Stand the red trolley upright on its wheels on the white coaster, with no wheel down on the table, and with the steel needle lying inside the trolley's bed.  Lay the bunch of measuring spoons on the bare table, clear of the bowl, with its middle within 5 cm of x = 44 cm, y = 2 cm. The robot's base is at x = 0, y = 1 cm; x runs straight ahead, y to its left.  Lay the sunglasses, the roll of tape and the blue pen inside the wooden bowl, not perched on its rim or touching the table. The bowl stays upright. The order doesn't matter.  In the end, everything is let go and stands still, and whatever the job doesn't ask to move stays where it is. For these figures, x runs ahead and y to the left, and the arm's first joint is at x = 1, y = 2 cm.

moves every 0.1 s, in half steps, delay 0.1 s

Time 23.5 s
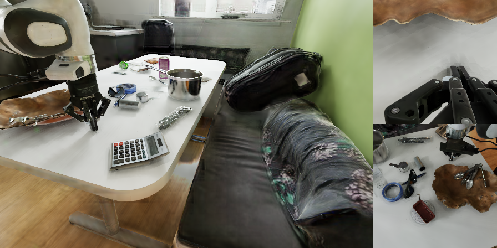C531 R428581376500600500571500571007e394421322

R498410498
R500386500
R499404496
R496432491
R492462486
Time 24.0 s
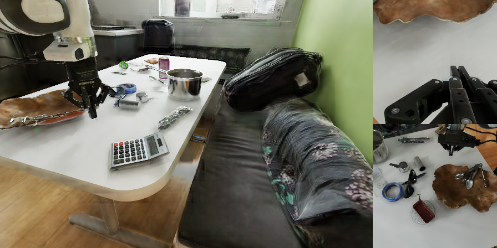C531 R428570377499600500571501570007e389416316

R490482486
R492488488
R495488493
R498488498
R500490500
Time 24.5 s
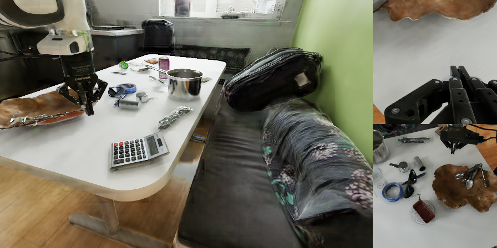C531 R427567375499600500571501571007e387414314

R500494502
hold
hold
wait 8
R499468506
R496434509500498500493
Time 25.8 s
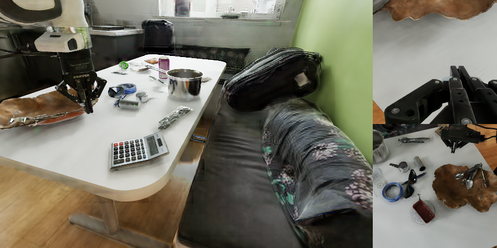C531 R427566375499600500571500571007e385413313

R473432548500484498493
R451438584500472498493
R432462611500462498493
R423482626498458498493
R425496628498456498493
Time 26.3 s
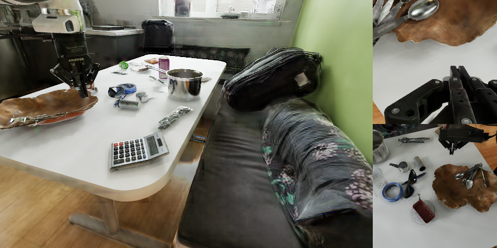C531 R419557386499600501561500579007e381411312

R432506632498454498493
R436512634498454498493
R439516637498454500493
R439516639498454500493
R439516641498454498493
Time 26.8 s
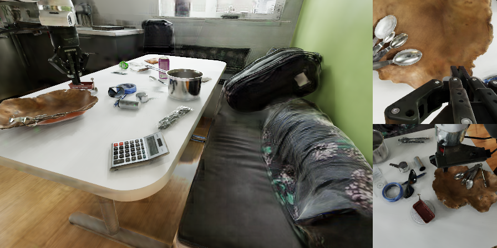C531 R403555409499600501537500593007e380415320

R438516643498454498493
R436514643498456498493
R436516645498456498493
R438516645499456496493
R449530629499460496493
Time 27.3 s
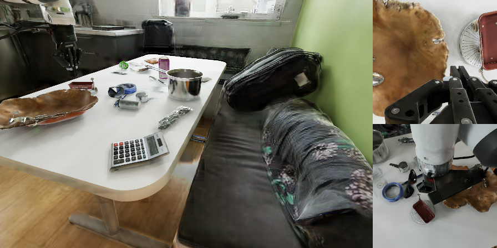C531 R388555432498600500509500600007e381424333

R458544614499466496493
R481556580499478496493
R498562553501486496493
R510560532501492496493
R516554523501496494493
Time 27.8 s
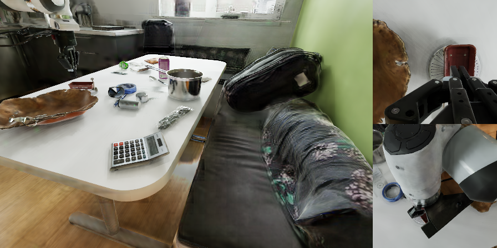C531 R379562445497600499493501600007e380434343

R514542523503496494493
R512536525503498494493
R510526524505498493493
R512520525505498493493
R510514522505498493514
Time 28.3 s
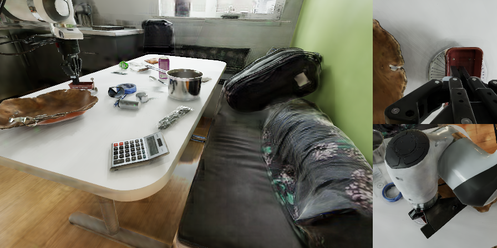C531 R380568445497600498493502600007e382438346

R510510522505498493507
R510508522505498493507
R510508520505498493500
R507510518503498494500
R504508511
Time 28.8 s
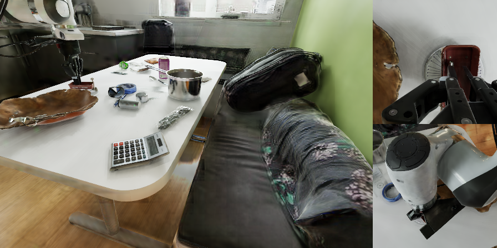C531 R381569447499600499492501600014e381439347

R503504507
R502502502
R502498500
hold
hold
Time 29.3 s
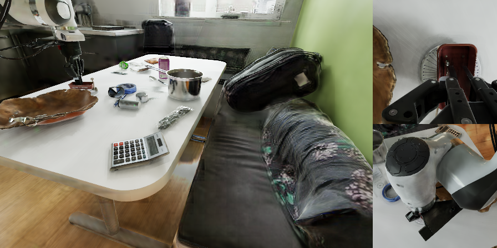C531 R381570448500600500491500600014e381440348

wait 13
R499460496
R499422496
R504404460496480499500
R506400424494460501500
R510430382489440502508
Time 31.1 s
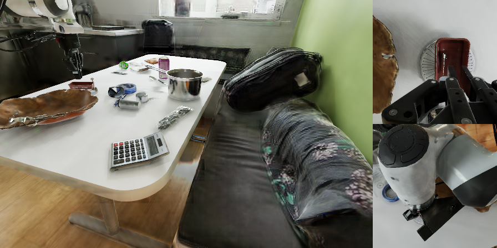C531 R382561448501600500487500599014e380436345

R516462350487426504508
R517486334487420506510
R516494330486416508500
R513496336490416508508
R512492339492416509500
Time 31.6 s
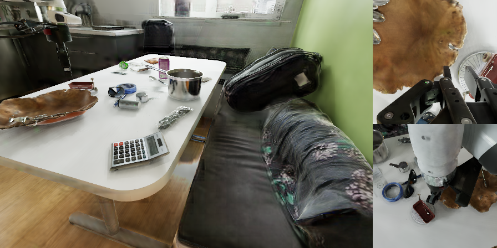C531 R386556425502600491445508583026e381423332

R512490341492416511508
R511490343492416511500
R513488346493416513508
R513488348493416513500
R515490348493416513508
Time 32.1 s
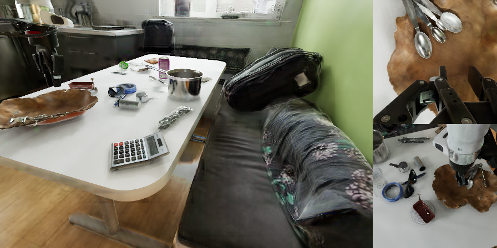C531 R389556398501599484410508543037e379414318

R516492348493416513500
R515514366495426513506
R513534387498436512500
R506530428500458508500
R503520462503476507500
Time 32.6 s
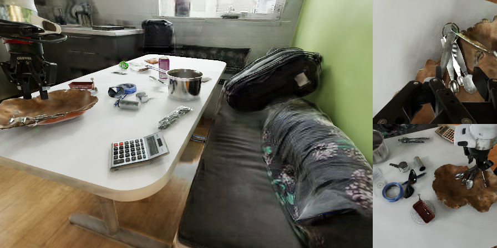C531 R391558373502597478400502498046e372408308

R504508489504486503500
R506500501504492501500
R507498503504494499500
R507498503504494499500
R508498501
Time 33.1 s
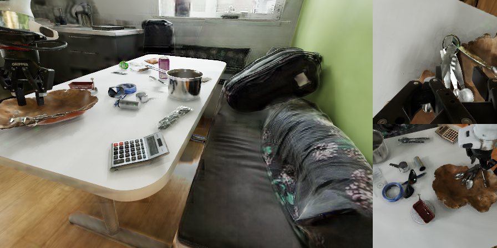C531 R391560370502597478400500491046e372408307

R504498499
hold
hold
hold
hold
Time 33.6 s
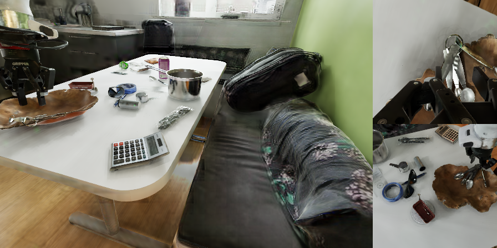C531 R392560370502598479401500489046e372407307

hold
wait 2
R502518498
R503532496500498500500
R501542494
R499542496
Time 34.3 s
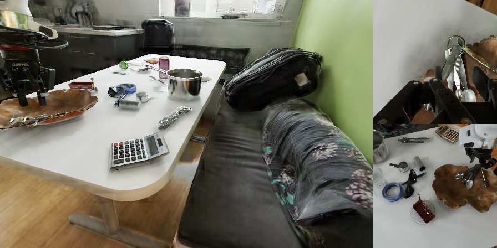C531 R393561369504598479401501487046e372407307

R496540497
R498536500
R498534500
R498534500
R498532500
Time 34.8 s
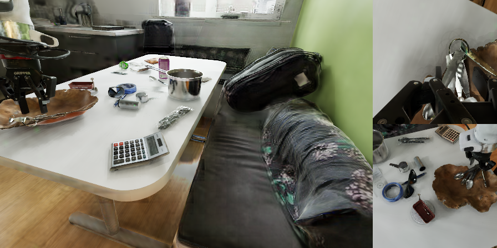C531 R393566368504598479401501486046e376409310

R498532500
R496528501
R496522501
R495518503
R495514503
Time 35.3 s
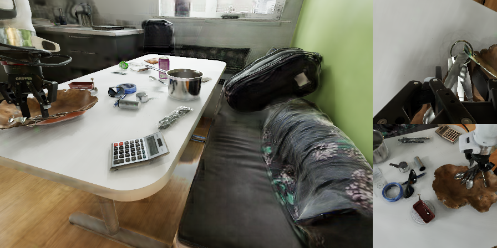C531 R393569367504598480401501486046e379410312

R497512504
R497512504
R495510505
R495508505
R497504507
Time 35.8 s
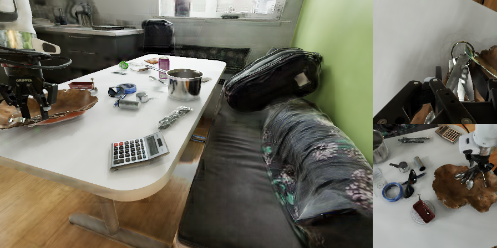C531 R393570367503598479401500488046e380411312

R501500506
R503498505
R504498503
hold
hold
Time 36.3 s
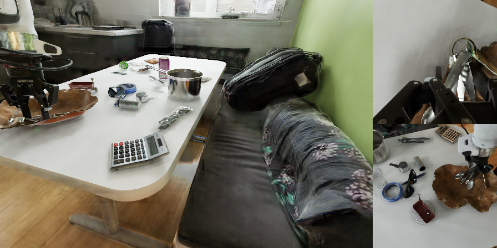C531 R392571368503598479401500488046e380412313

hold
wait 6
R500498498500498500460
R500498498500498500460
R500498498500498500460
R498498498500498500467
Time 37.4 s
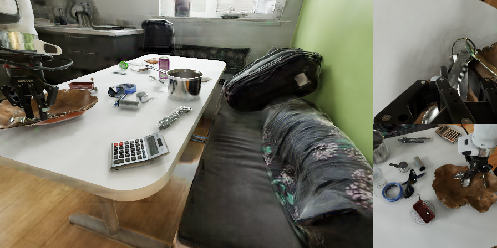C531 R393571368503598479401500488028e380411313

R496500497500500502477
R499500496500500502481
R499500496500500502481
R499500496500500502481
R499500496
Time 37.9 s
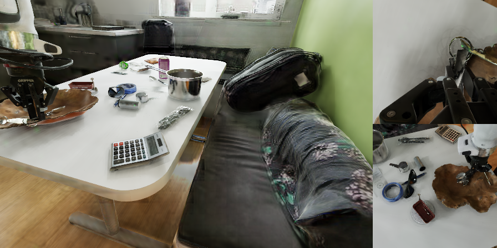C531 R393570368503598479401500487019e380411313

R499500496
R499500496
R499500496
R499464496
R498428498
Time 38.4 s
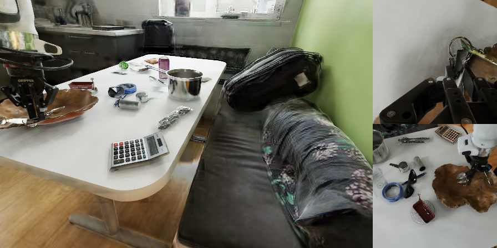C531 R392570368502598479401499487019e379411312

R502396498
R508374501503498494490
R511400498504498491490
R511432496504498491490
R509466494503498493490
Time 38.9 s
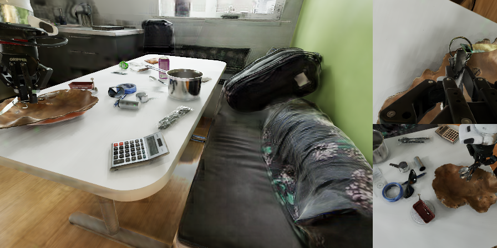C531 R391556368500598478401497488019e369406304

R505488495
R504496499
R503496505
R505494507
R505494507
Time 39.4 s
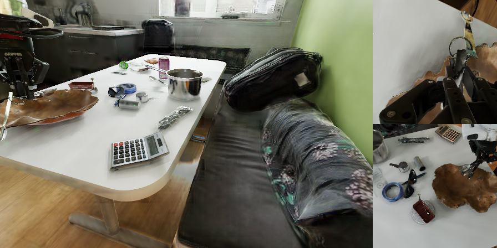C531 R392554367502598478401499487019e365405301

R505496507
R503498505
R501500504
hold
hold
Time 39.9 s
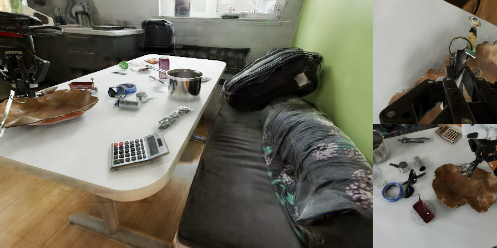C531 R392553368502598479401500487019e364405301

hold
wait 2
R527506489504500501490
R555510480510500502490
R557510478510500502490
R570510473510500502490
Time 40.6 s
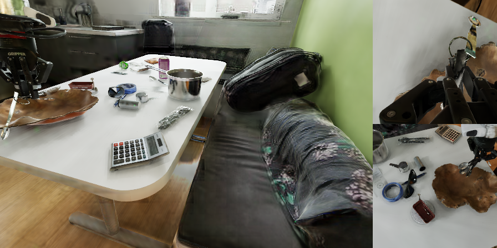C531 R396554367502598482401500487019e365405300

R577510472512498500490
R579510472514498501490
R583514471514498501490
R585518469514498503490
R578522474514498503490
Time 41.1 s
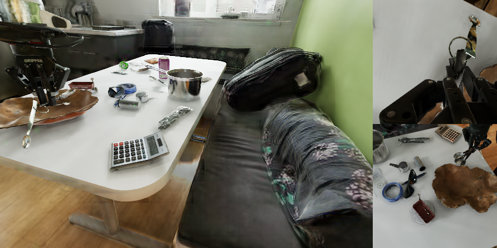C531 R411555362502600491401501486019e368405299

R569544480513500505490
R560564485511500504490
R542564492509500506490
R535574496507498505490
R531574500505498505490
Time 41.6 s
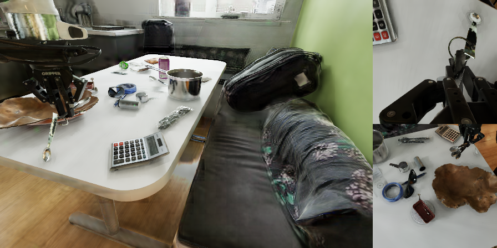C531 R423561357502600500401502487019e377407301

R528576503505498505490
R521566506503498505490
R523558508
R524548511502498502490
R524540511
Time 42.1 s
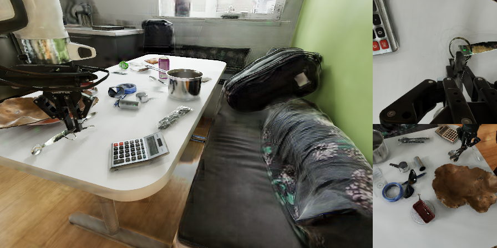C531 R427571356500600503401501487019e387411305

R520536512502498502490
R516534511
R517532509502496502490
R517532507
R515534505502496502490
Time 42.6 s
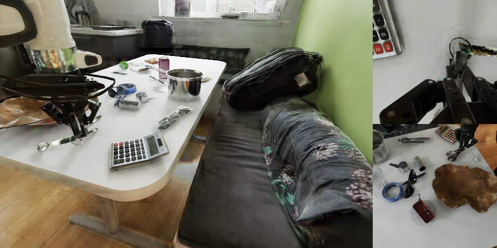C531 R430574356500600504401501487019e392413307

R509532506502496502517
R503530505499496504517
R501528504499496504517
R501522506500498502510
R505518507
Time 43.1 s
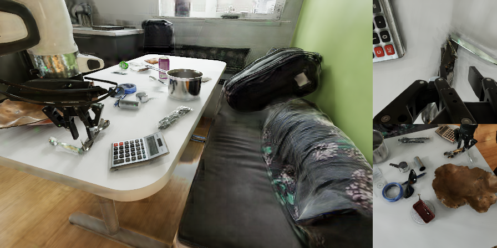C531 R430576356500600505401501487036e395415308

R505514507
R505512505
R503510505
R501506504
hold
